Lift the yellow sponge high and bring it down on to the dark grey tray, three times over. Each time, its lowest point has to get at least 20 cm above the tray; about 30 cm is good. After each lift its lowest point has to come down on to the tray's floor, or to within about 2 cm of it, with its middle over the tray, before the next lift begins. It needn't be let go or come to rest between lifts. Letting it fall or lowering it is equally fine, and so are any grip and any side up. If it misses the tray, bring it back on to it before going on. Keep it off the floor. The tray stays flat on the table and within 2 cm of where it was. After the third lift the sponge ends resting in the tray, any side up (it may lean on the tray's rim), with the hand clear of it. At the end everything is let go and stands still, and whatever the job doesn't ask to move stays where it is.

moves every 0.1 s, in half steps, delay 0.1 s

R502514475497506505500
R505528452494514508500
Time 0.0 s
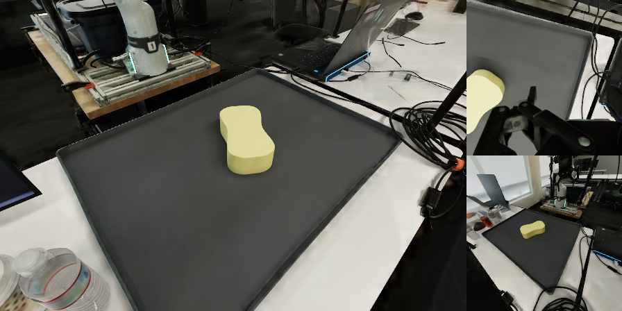C546 R508536445507598516555483582089e402443493

R507542424491520512500
R510550409489524515500
R514552404489526515500
R516538426491520512500
R518536428491522512500
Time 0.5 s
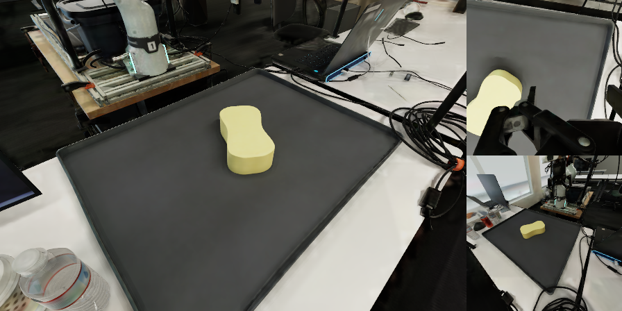C546 R508544433503599511564490576089e409442488

R517536424489522513500
R517542414487526515500
R514534429491520512500
R516538426491520512500
R517540422489522513500
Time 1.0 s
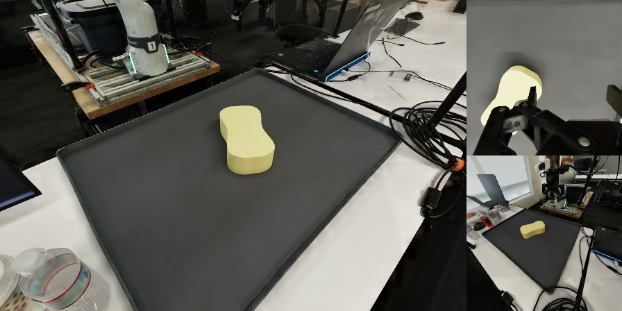C546 R509551421496600506573499568089e419442481

R517546414487524513500
R517538430490520511500
R516542428491520512500
R517544424491522512500
R517548414489526513500
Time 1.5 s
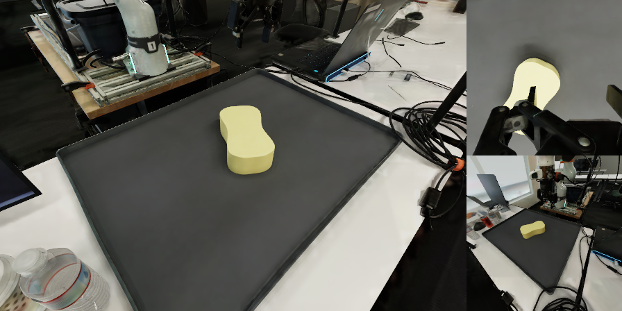C546 R510559409490599501581507559089e427444472

R517540430490520511500
R516546426490520511500
R515550425489522513500
R513554415487526513500
R512544429490520511500
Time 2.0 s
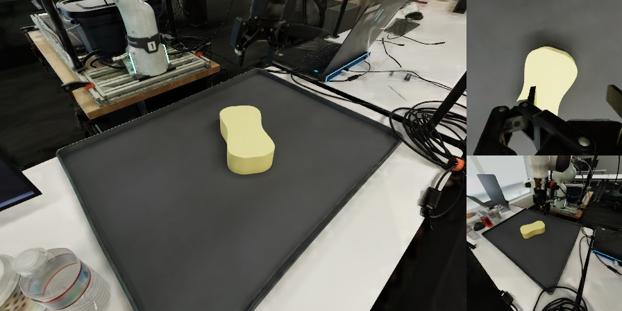C546 R512567397483598498587516547089e436448463

R512550429491520512500
R512554429491522512500
R512558427489524515500
R510550438491520512500
R509550451491518512500
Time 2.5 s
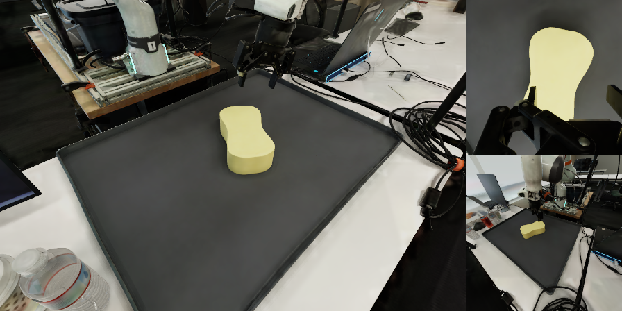C546 R513577386477597495591523535089e444454453

R505544462491516512500
R503538470493516512500
R502532475493514512500
R501526477495512512500
R499520480494510510500
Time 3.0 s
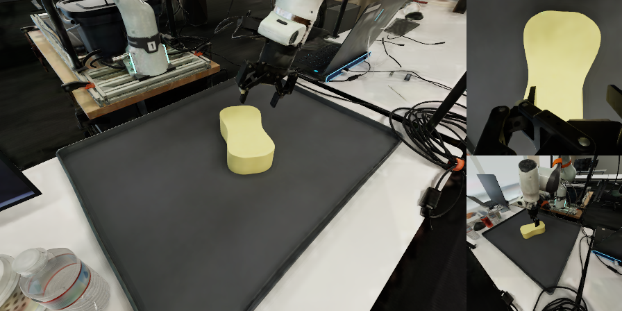C546 R514586380472596494592528527089e451460448

R500516482494508510500
R498514482494508510500
R496514484494508510500
R496514484494508508500
R497510486496506507500
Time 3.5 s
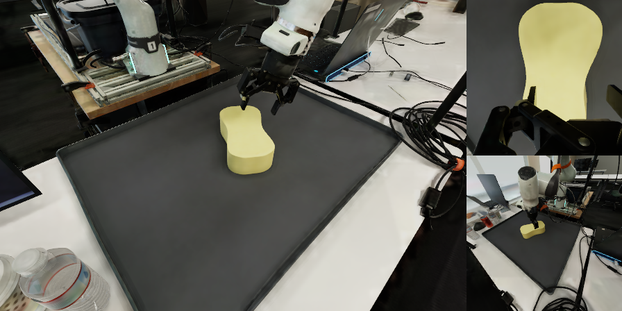C546 R515589378469595494592531522089e454463446

R495504489496504507500
R496500491497504507500
R496498493497502505500
R494496493497502505500
R495496495497502505500
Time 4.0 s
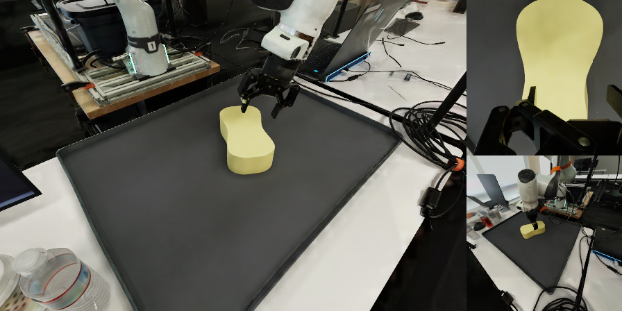C546 R515591377469595494592532521089e455465445

R495498495497502505500
hold
hold
hold
hold
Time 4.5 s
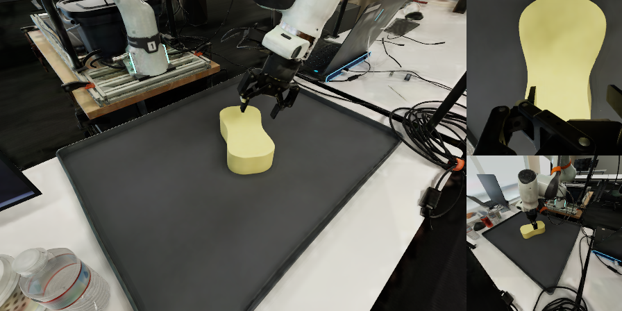C546 R514590377467594493592534520089e456465445

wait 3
R493524497500502500500
R486552493500504500500
R482568492
R482578492
R477568491
R470556493
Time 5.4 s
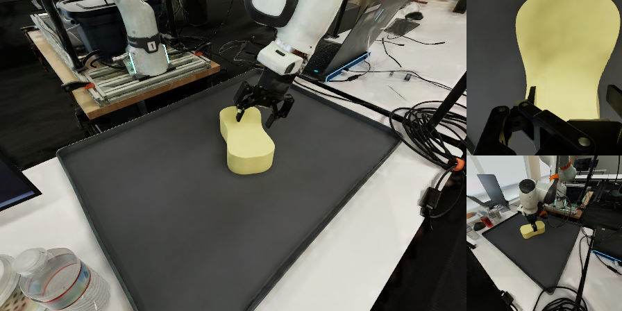C546 R511599376464593494591536518089e458468442

R470544495
R471536499
R472534504
R469534509
R466530512502500489500
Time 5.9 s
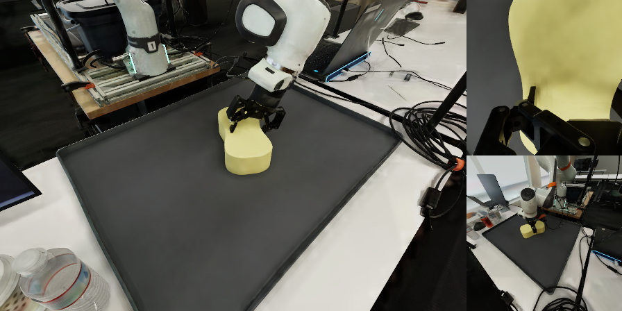C546 R507606374464593494591536518089e459471440

R462528515503500487500
R458520514506502474500
R454518515508502465500
R450512514514500454500
R446508515516498445500
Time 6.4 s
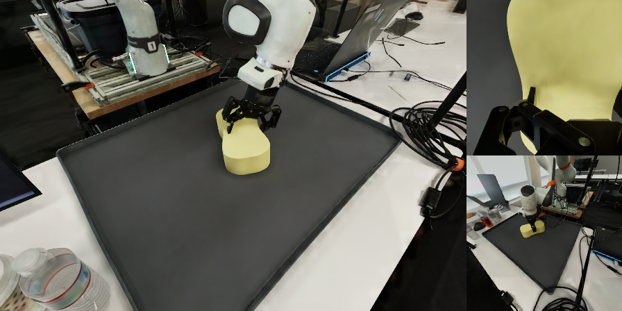C546 R506606374474596493595526517089e454467440

R446506515517498441500
R446506515515498441500
R447506512513498441500
R451504511513498441500
R453502511511498444500
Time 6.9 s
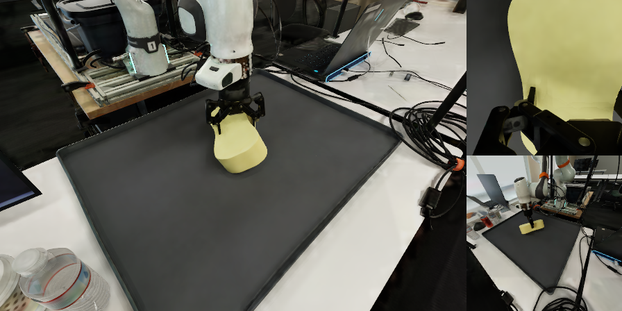C546 R501602373510599502598490518089e438460438

R457502510510498446500
R461500509507498453500
R463498507504498458500
R458496504502498467500
R453492501500498475500
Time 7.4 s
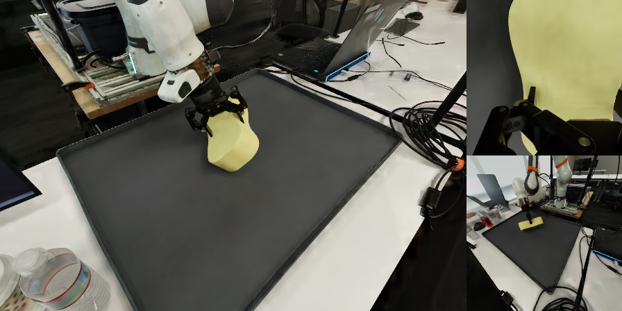C546 R496599372541591510590458516089e421459433

R440490500497498486500
R430488498497498497500
R419488496494500510500
R406488495492500520500
R402488494488500536500
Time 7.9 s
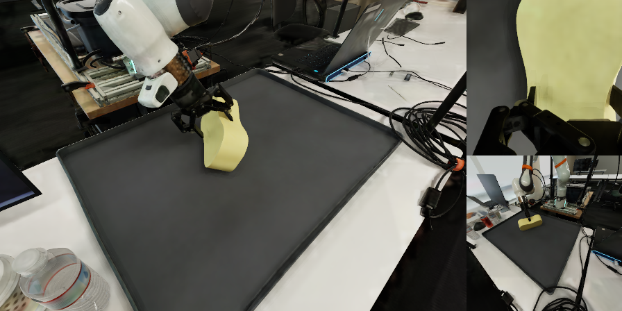C546 R489597370547587511586452516089e414458433

R402486494486500546500
R421482498486504555500
R441476502485504557500
R469460507487506557500
R490444511487504557500
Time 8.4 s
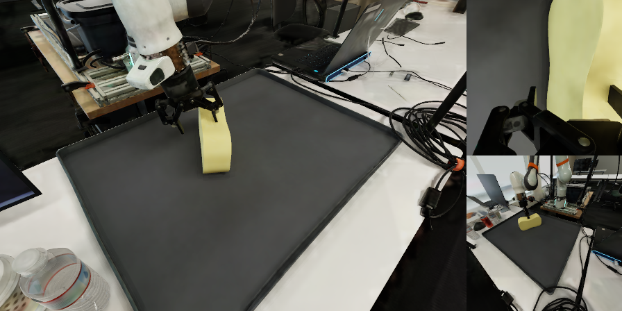C546 R478594368521598505596478520089e420453441

R505450511491504539500
R512460505493504522500
R507474503496504509500
R500484500497504505500
R502488500
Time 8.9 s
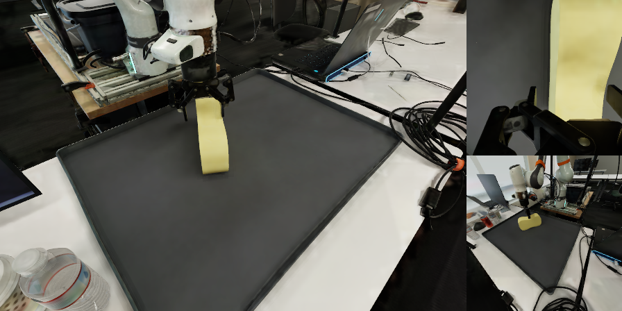C546 R481588370501600501598499520089e426451446

R506490501
R511490502
R506490501
R502492500
R498494499
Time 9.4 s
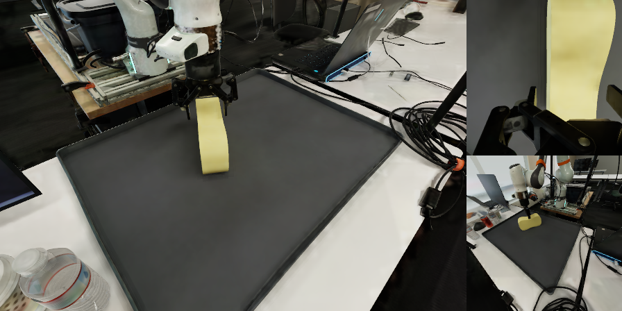C546 R483588370500600501598499520089e427451447

R496494499
R494494499
R496494499
R496494499
R498494500
R499496502
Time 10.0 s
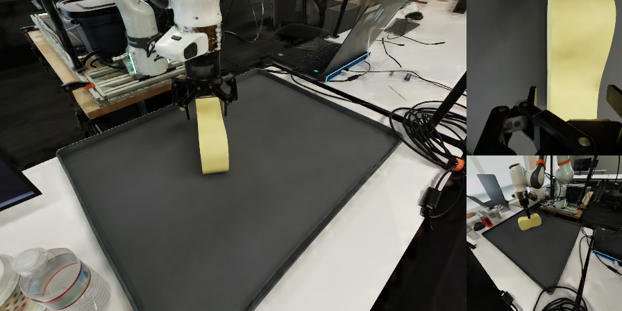C546 R483587370500600501598500519089e427451447

R499496502
R499496502
R497498503
hold
hold
R499502502
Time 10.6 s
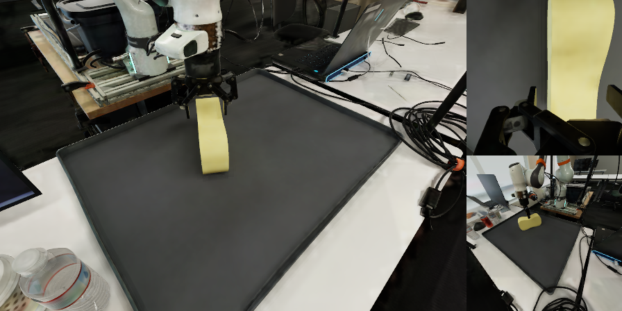C546 R482587370500600500598500519089e427451447

R499502502
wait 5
R508508500
R516516500500502500500
R516534500
R514552499
R511564495
R510570491
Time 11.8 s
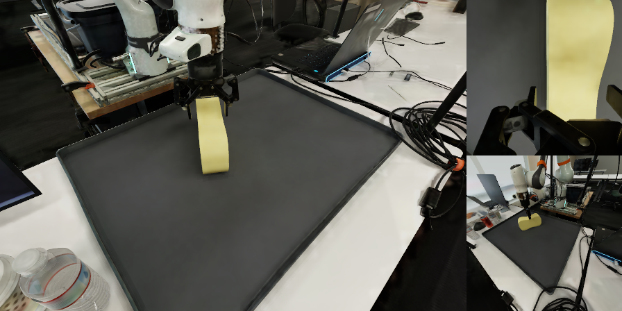C546 R483589371499600500598501519089e428452446

R510560489
R512548489
R512532489499502496460
R514520489499502496460
R514514489499500496460
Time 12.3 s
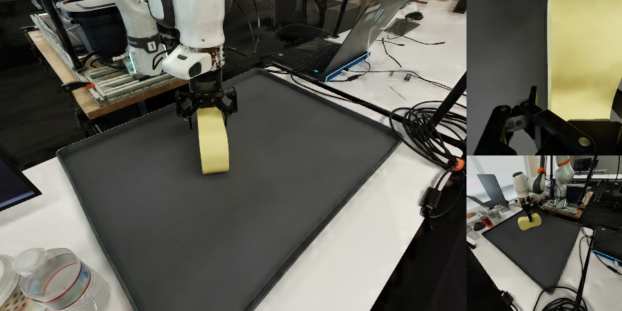C546 R483597372499600501598501518082e429455442

R512512489499500496460
R512512489499500496460
R510512489500500498460
R510512489500500498460
R510512489500500498460
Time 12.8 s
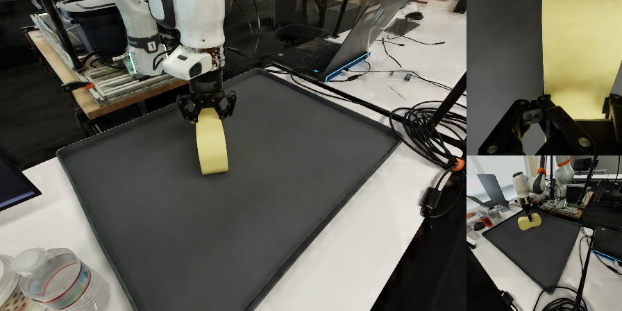C546 R483597371499600501598501518057e429455442

R510512489500500498460
R510512489
R508512490
R508512490
R508512490
R508488490
R508464490
R508418490
R505376497
R501338506
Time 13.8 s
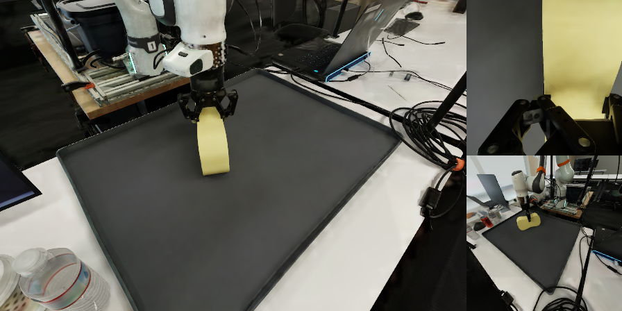C546 R485593369500600499598500517057e429454443

R497316513
R492360518
R491362523
R491364523506496499490
R494348520506496499490
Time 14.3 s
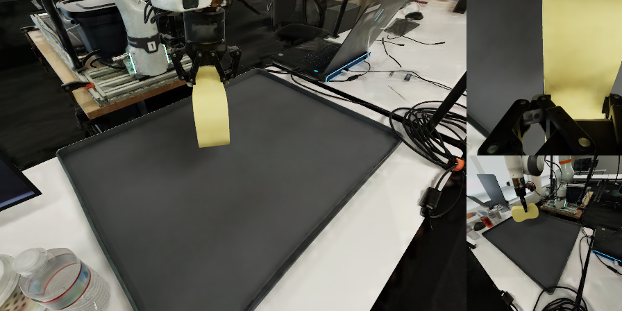C546 R485567368499600498599501516057e426447458

R498330517505496497490
R498326519505494497490
R498328519505494497490
R498352519507494496490
R500376516507494496490
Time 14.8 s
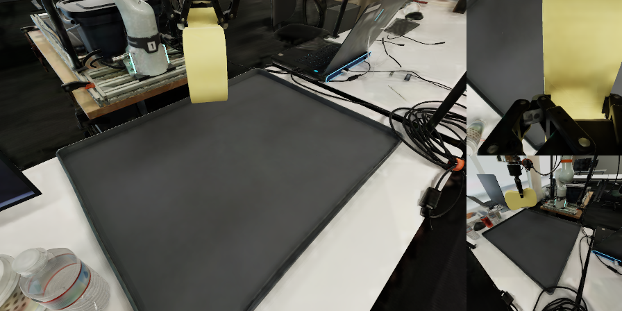C546 R484541368498600497599502515057e423444468

R502422516507494496490
R504458516507492496490
R504484518509492496490
R504494518509492496490
R504494518509494496490
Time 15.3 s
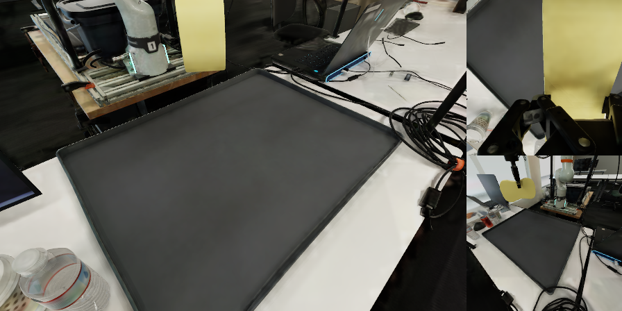C546 R484526368498600497599502515057e422443472

R506494515507494496490
R503494512505494497490
R501494506503496497490
R499496504
hold
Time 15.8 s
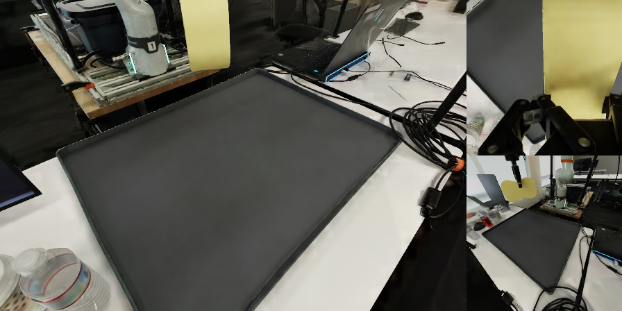C546 R485526370500600500598500518057e422443472

hold
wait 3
R500526500
R500554500
R500582500
R501604498
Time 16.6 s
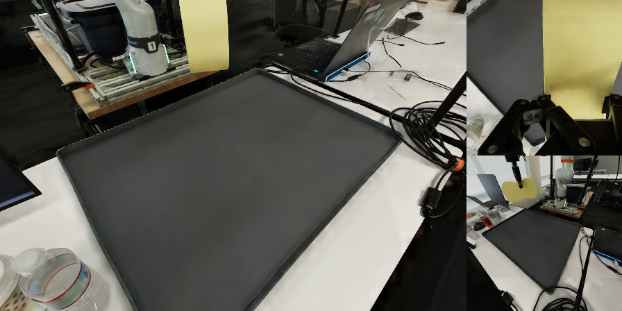C546 R484528370500600501598500518057e422443472

R505614495
R505596495
R507594496
R507594494
R507600496
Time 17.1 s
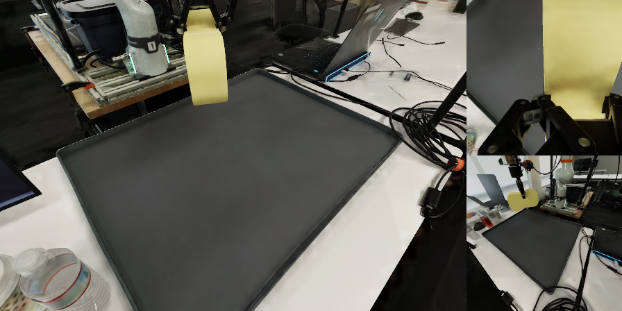C546 R484545371501600502598499518057e423444468

R505588497
R505592495495500503490
R505594495495500503490
R505602495495500503490
R505590495495500503490
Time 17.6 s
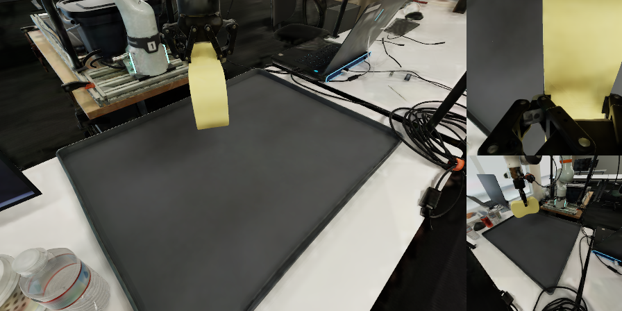C546 R484560371502600503598498518057e424445462

R505592495495502503490
R507596494495502503490
R507604494493504504490
R505590497495502503490
R505592497495502503490
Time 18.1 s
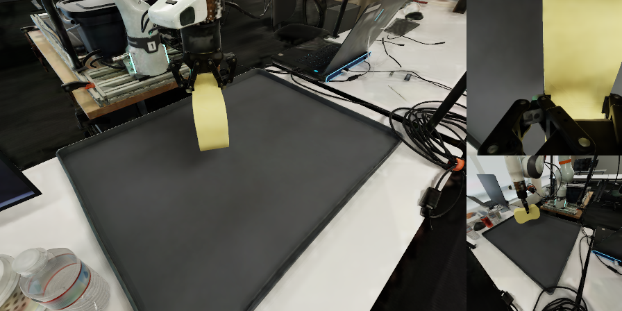C546 R484576370501600503598498519057e426448454

R505594497495502503490
R505598497495502503490
R508596498495502503490
R508592498494502501490
R508542498494502501490
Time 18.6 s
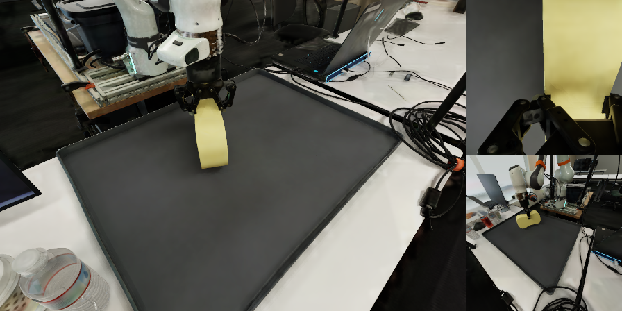C546 R483591370501600503598499519057e429452446

R508494500494502501490
R508428498494502501490
R508380500494502501490
R506346507
R505328513
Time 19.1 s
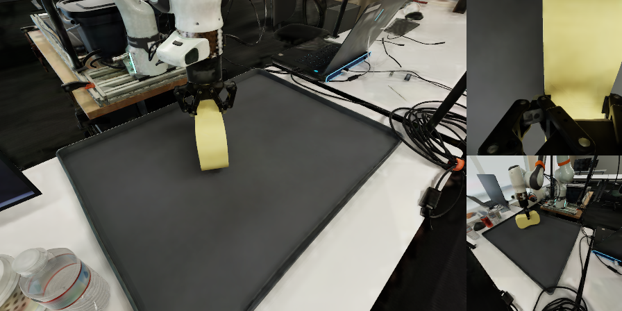C546 R484586368501600501598499518057e428452447

R504324516
R502328516
R501334514
R503338512
R502342510
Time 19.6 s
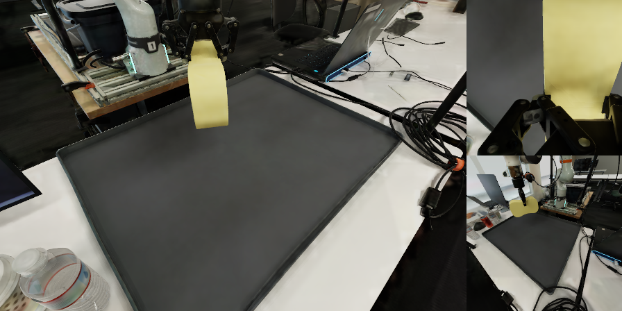C546 R484554369500600500598500517057e424445464

R503348505
R503370503
R502390501
R504464499
R506530499
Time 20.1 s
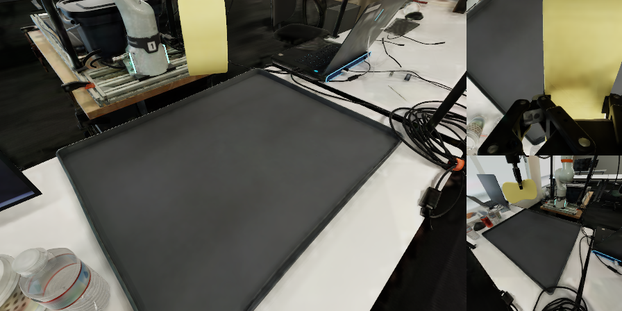C546 R484527370500600499598500518057e422443473

R506554499
R505582497
R507594494
R506606492
R507590494
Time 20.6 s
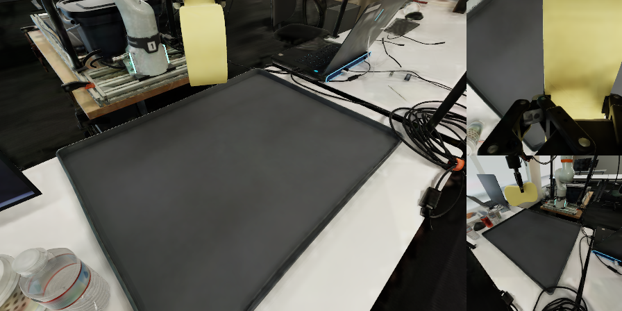C546 R484535371500600501598500518057e422443471

R507592494
R505594495
R505602495
R503588495
R503592493
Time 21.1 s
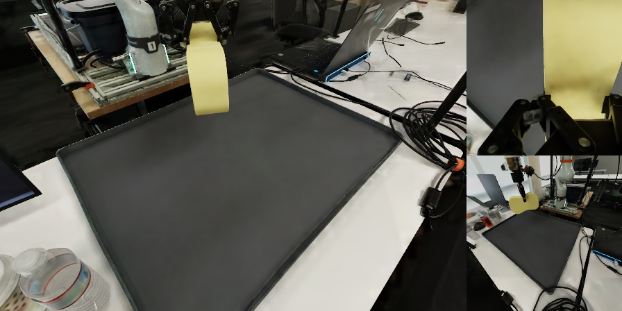C546 R484551371501600502598498518057e423444466

R503594493495500503490
R503604493495500503490
R503590493495500503490
R503594493495500503490
R503596493495502503490
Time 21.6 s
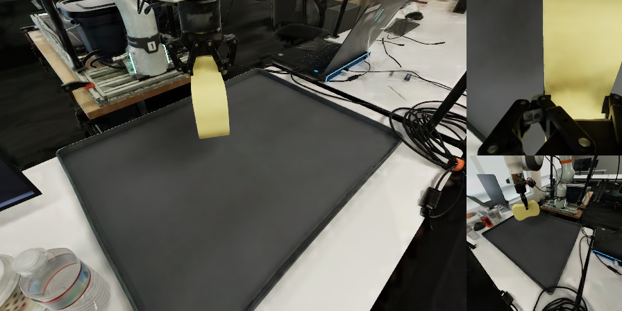C546 R484566371502600503598498519057e425446459

R503604495493502504490
R503588495495502505490
R505592497495502503490
R507594496495502503490
R505600497495502503490
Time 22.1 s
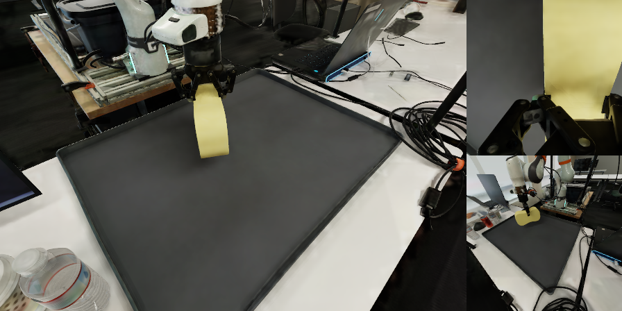C546 R484580371501600503598498519057e428449452

R506598499495502503490
R506592499495502503490
R508540498495502503490
R508492498495502503490
R507428496494502501490
